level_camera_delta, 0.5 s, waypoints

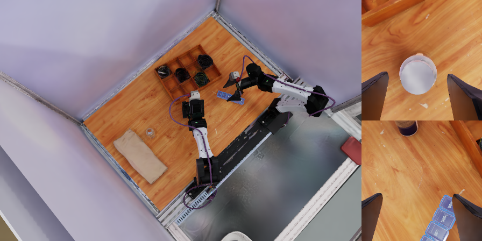R 272 1316 493, -89 39 -22, -19 13 97, 80. L 78 1363 408, -10 72 69, 99 1 13, 63. Camera 1467, 1 97 24, 100 -1 0

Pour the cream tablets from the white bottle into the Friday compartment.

R500500500500500500499 L500512500499500499499
